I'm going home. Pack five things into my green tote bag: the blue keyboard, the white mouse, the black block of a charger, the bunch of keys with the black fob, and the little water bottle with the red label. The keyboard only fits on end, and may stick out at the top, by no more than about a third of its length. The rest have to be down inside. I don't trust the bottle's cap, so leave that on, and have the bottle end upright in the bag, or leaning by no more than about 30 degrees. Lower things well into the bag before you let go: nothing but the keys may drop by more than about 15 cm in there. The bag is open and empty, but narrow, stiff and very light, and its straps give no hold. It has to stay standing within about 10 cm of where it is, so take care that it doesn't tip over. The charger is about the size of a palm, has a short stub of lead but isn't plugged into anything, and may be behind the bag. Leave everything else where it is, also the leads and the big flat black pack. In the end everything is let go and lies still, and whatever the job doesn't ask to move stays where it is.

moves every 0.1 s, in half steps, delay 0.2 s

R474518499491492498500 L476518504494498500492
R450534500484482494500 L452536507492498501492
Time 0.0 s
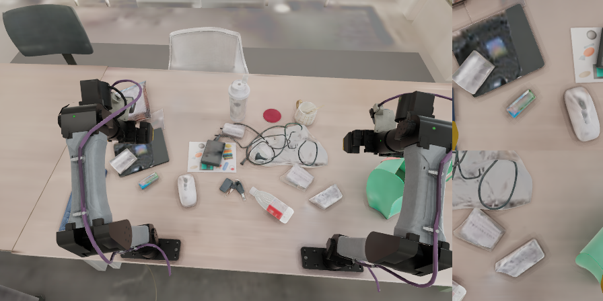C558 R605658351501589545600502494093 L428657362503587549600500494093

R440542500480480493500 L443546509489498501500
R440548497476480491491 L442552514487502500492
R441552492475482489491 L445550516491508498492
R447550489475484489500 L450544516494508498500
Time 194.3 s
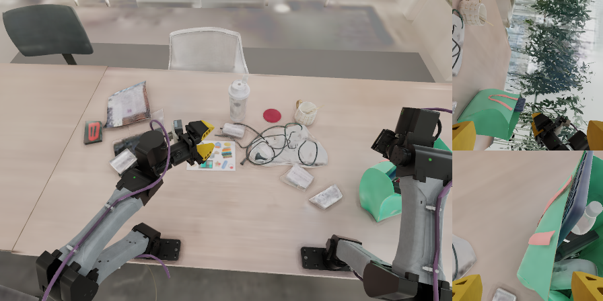C558 R621649344549568554578493438057 L492651356580511559502401515069

R472428515526488501500
R477430515526490501500
R480432515527492499500
R480432517527490499500
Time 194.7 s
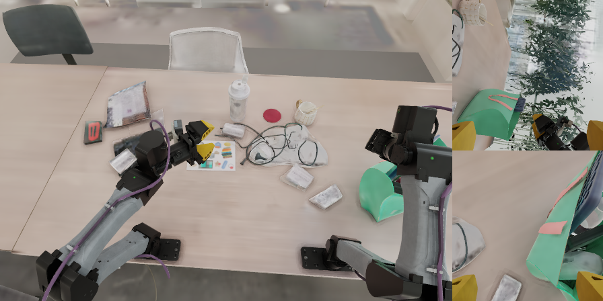C558 R616648344543571555582493444060 L492651356580511559502401515069

R482432519527492499500
R483430520527492499500
R488432521528494498500
R492436519528496498500
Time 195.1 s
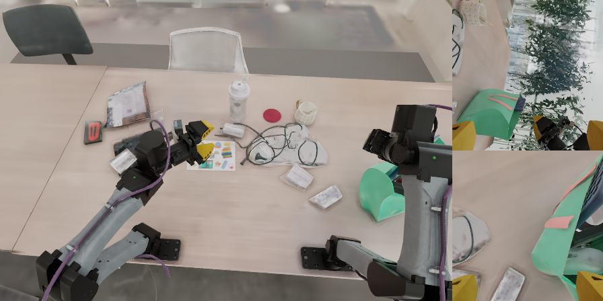C558 R613647344540573556585494447060 L492651356580511559502401515069

R497438519529498496500
R499436520531498497500
R499434520532498496500
R499434520532498496500
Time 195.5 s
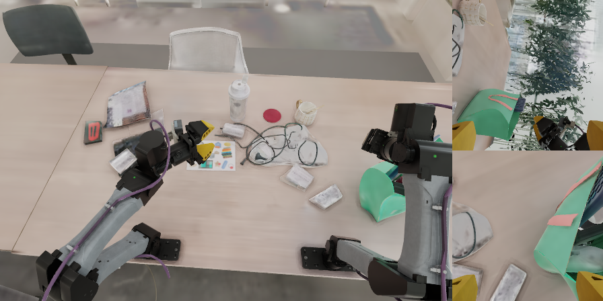C558 R613647344539574555585494448060 L492651356580511559502401515069

R500440521529500496500
R500450518527500496500
R501460517521500497500
R504470514518500497500
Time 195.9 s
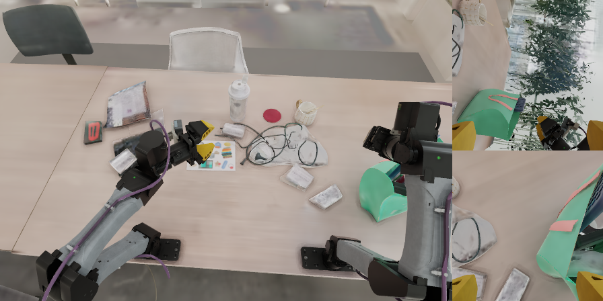C558 R612642345538570560586497448060 L492651356580511559502401515069

R503480513513500497500
R502490510507500498500
R503498505
R502504501
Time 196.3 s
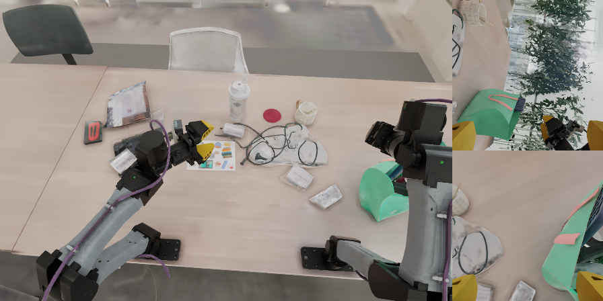C558 R612638346539565565586500448060 L492651356580511559502401515069

R502506501
R503506500
R501506498
R501506498
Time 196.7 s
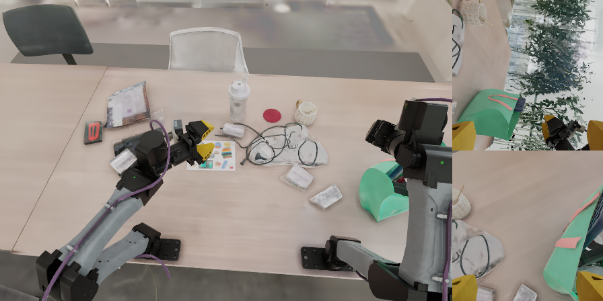C558 R612638346539564566586501448060 L492651356580511559502401515069

R501506498
R501506498
R501506498
R500506500
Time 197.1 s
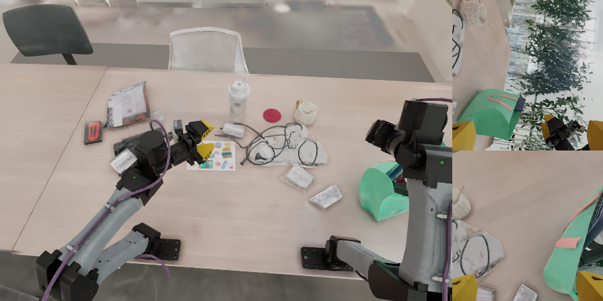C558 R612638346539564566586501448060 L492651356580511559503401515069

R500506500
R500506500
R501506498
R501506498
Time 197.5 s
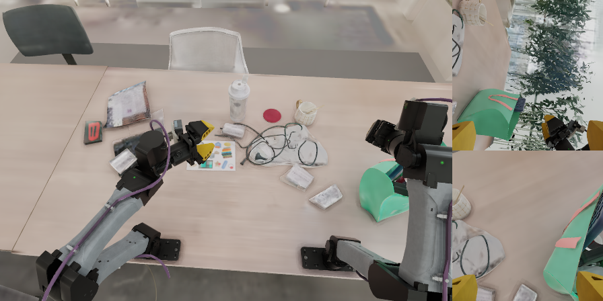C558 R612638346539564566586501448060 L492651356580511559503401515069

R501506498
R500506500
R500506500
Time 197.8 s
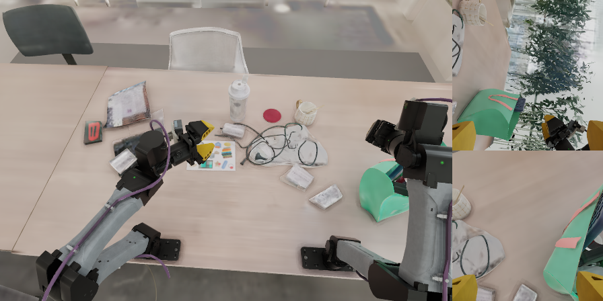C558 R612638346539564566586501448060 L492651356580511559502401515069

R501504498
done
